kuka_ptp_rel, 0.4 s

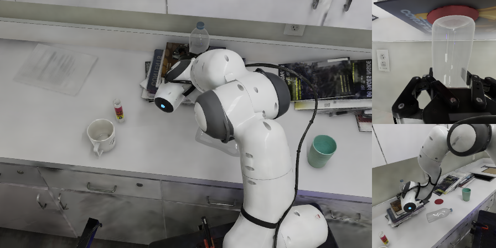R joints 4 34 2 -106 -124 126 145, 784 -56 191, 78 -59 -18, 60 80 0, 67. Camera -272 295 1300, 55 -15 -82, -27 -96 0

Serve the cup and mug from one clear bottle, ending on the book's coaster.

PTP_REL {A1 -1.06, A2 -0.15, A3 1.04, A4 -0.11, A5 -0.31, A6 0.14, A7 -0.51}
GRIP(26.9)
